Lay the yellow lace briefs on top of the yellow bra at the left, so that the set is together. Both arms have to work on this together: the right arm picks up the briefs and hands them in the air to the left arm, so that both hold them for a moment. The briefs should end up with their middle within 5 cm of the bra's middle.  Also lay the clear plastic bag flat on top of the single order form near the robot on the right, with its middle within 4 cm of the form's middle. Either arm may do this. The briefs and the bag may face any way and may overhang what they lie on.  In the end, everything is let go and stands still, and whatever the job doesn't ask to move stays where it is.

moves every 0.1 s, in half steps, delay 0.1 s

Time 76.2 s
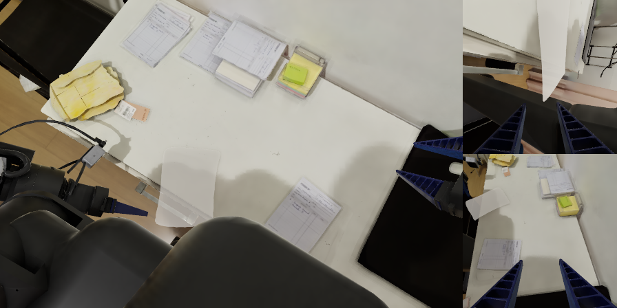C576 R570625279442569544560500580054e604600191 L457671260585551486550414492046e382609216

L534504495
L528502496
L521502497
L519500497
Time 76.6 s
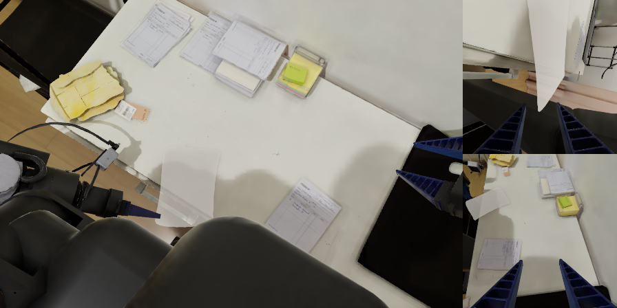C576 R570625279442569544560500580054e604600191 L463672259585551486550414492046e383611216

L515500498e507514496
L513500499e507514496
L513500499
L512500498
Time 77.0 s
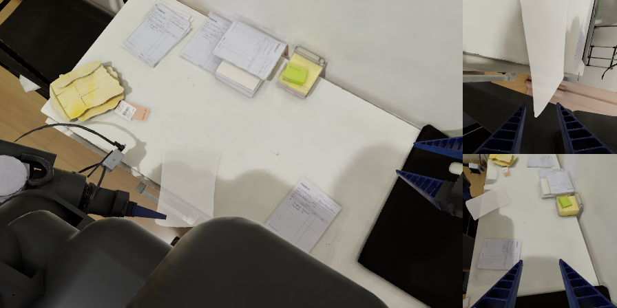C576 R570625279442569544560500580054e604600191 L466672259585551486550414492046e384613216

L512500498
L509500500
L504498500
L501498502
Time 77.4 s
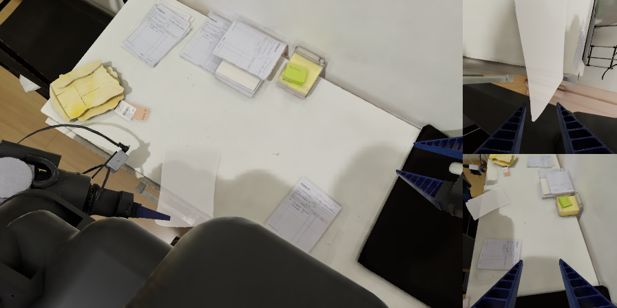C576 R570625279442569544560500580054e604600191 L468673258585550486550414492046e384614216

hold
hold
L501496502500500500460
L501494502500500500460
L500492500500500500468
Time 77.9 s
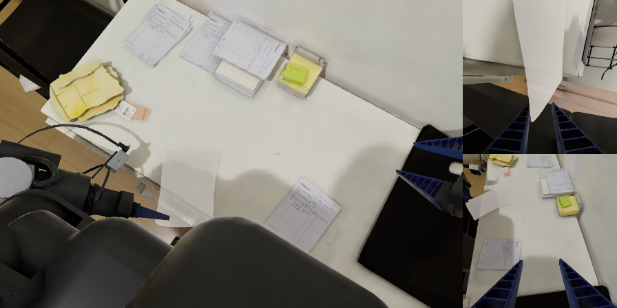C576 R570625279442569544560500580054e604600191 L468672259585550486550414492023e384614216

L500490500500500500487
L497490499500500500488
L497490499500500500488
L504472507
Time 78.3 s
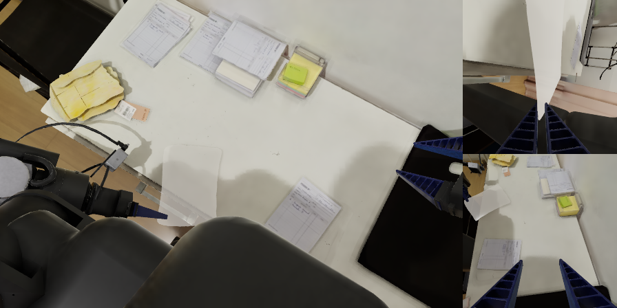C576 R570625279442569544560500580054e604600191 L468670259586550486549413492012e384613216

L509452516
L511442519
L512440521
L507464512
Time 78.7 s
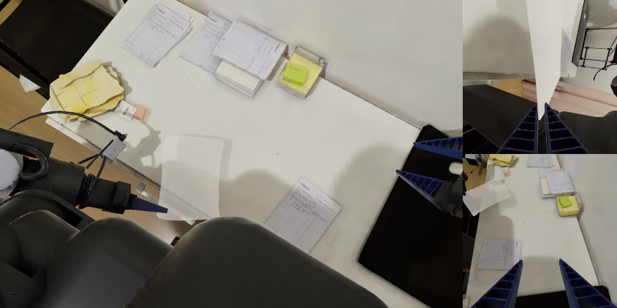C576 R570625279442569544560500580054e604600191 L470660262586550486549413493011e382610218

L502490503
hold
hold
L514500501500512500490
L527498503500522500490
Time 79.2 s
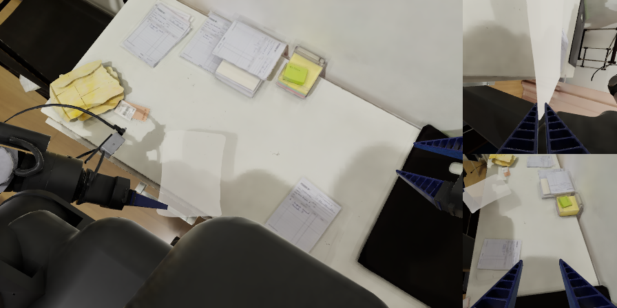C576 R570625279442569544560500580054e604600191 L471658263585550485549413491011e380610222

L539498508501532502490
L545498507501536502490
L548498508502538499490
L545498507502536499490
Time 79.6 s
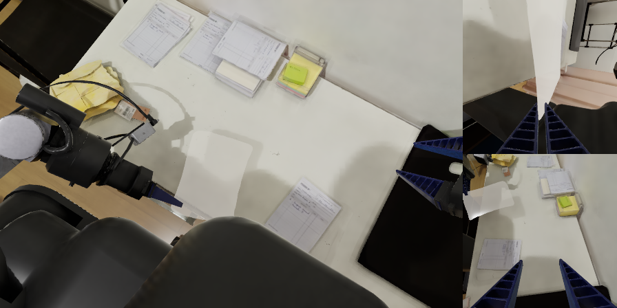C576 R570625279442569544560500580054e604600191 L479657264579551466547414480011e378616246

L543498504501536502490
L544498501501538502490
L553500496500534500490
L562502493500526500490
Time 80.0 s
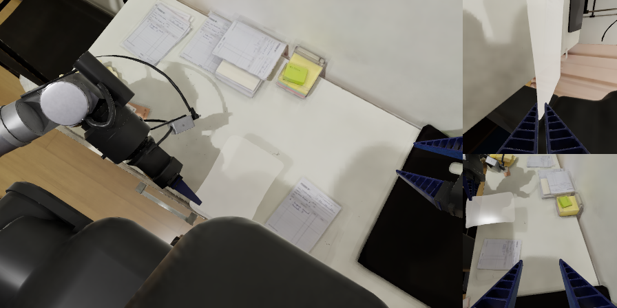C576 R570625279442569544560500580054e604600191 L488657264567551447541414468011e385622272

L567504481501516502490
L568504474503508501490
L565504469502506499490
L564504467
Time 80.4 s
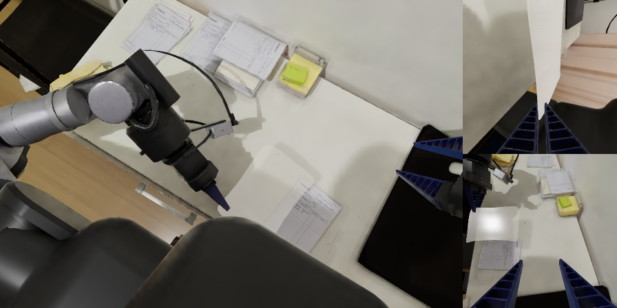C576 R570625279442569544560500580054e604600191 L502658261561553441538415464011e399628286

L562504468500506500490
L552504471
L538502479
L524514486
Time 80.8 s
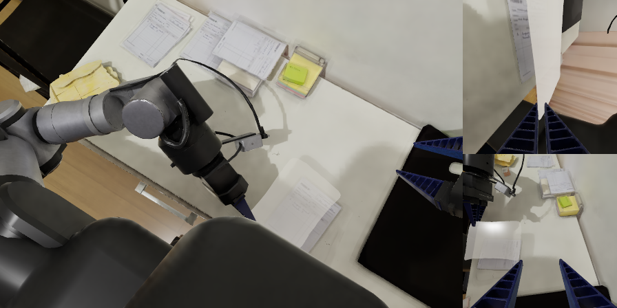C576 R570625279442569544560500580054e604600191 L513659255560553440537415463011e410634290

L516524491
L512524493
L510518494
L509516495
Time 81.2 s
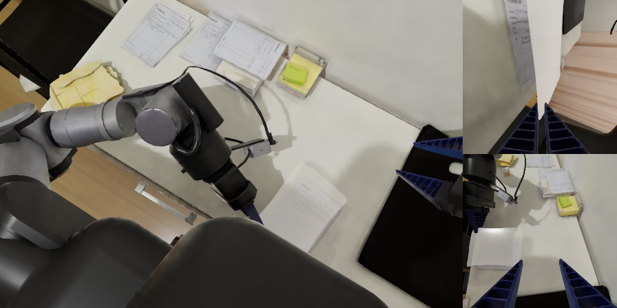C576 R570625279442569544560500580054e604600191 L517663253560553440537415463011e413637290

L506512494
L504512495
L505512497500502500490
L505512497
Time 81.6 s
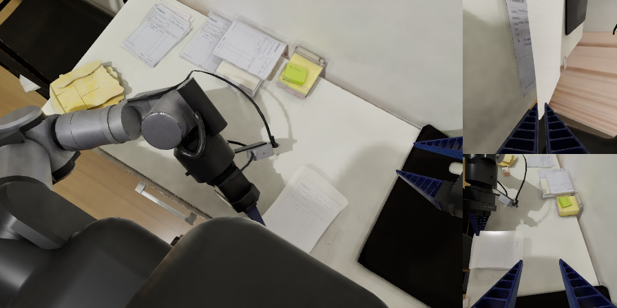C576 R570625279442569544560500580054e604600191 L518665252560553439537415462011e415638289

L505510497
L503506496
hold
hold
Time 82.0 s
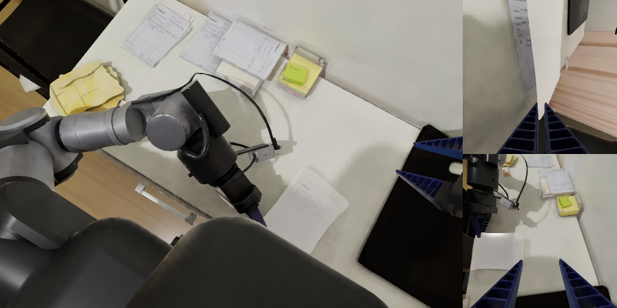C576 R570625279442569544560500580054e604600191 L519666252559553439537415462011e416639289

hold
hold
L500502500500500500515
L500500500500500500515
L500500500500500500512
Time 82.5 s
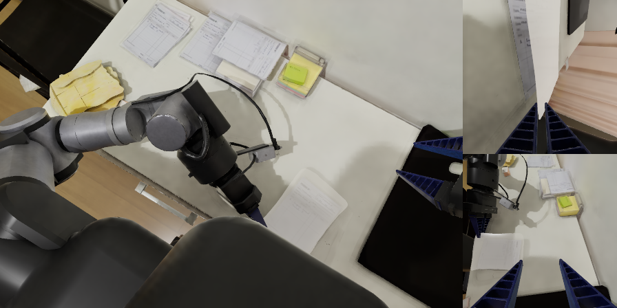C576 R570625279442569544560500580054e604600191 L519667252559553439537415462018e416639289

hold
hold
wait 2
L500508500
L500514500
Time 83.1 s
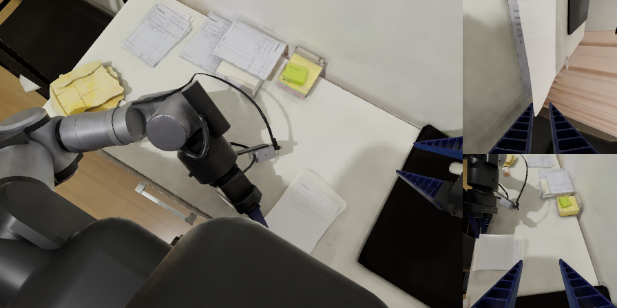C576 R570625279442569544560500580054e604600191 L519667252559553439537415462024e415639289

L482512517
L465504536
L459496550
L462490551
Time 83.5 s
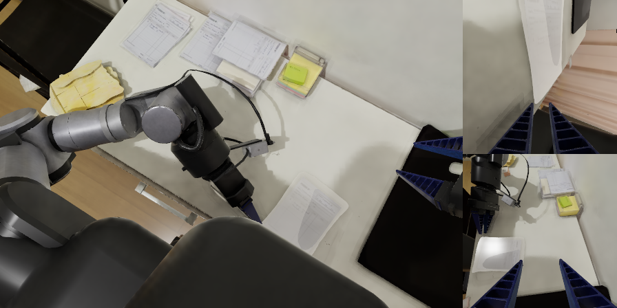C576 R570625279442569544560500580054e604600191 L515668256559552439536415462024e412637288

L471462559501498502520
L480434566501498502520
L484422571502500499527
L484424571502500499518
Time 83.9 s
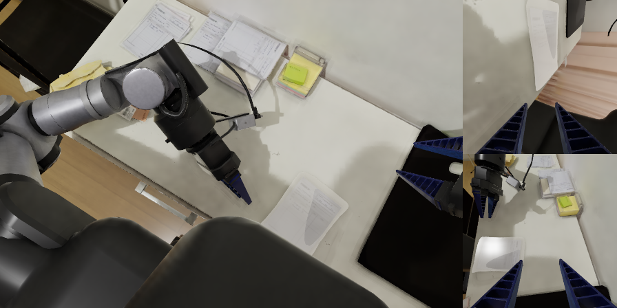C576 R570625279442569544560500580054e604600191 L509658267559553438537415463046e409631292

L492456543502498499510
L500486516
hold
hold
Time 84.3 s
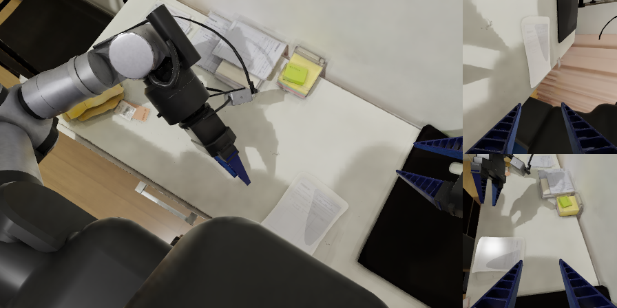C576 R570625279442569544560500580054e604600191 L507651274559553439537415462059e409627296

hold
hold
hold
hold
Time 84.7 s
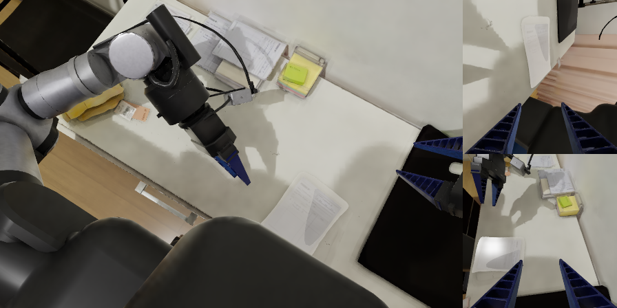C576 R570625279442569544560500580054e604600191 L507651274559553439537415462059e409627296

hold
hold
hold
hold
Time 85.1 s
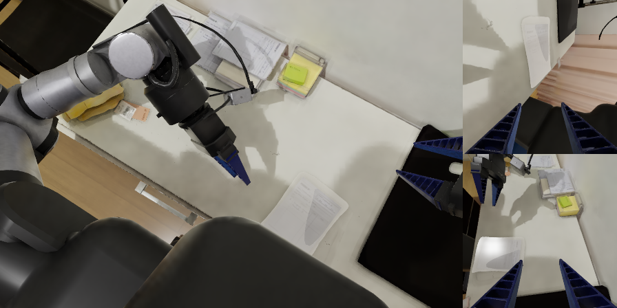C576 R570625279442569544560500580054e604600191 L507651275559553439537415462059e409627296

hold
hold
hold
hold
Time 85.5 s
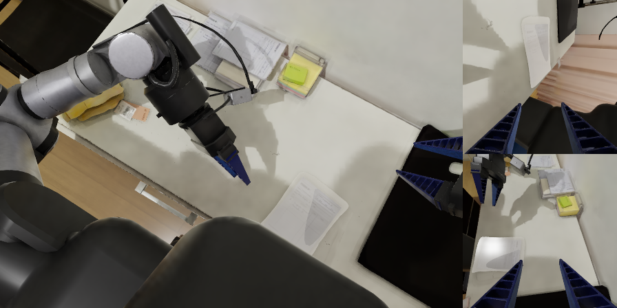C576 R570625279442569544560500580054e604600191 L507651275559553439537415462059e409627296

done
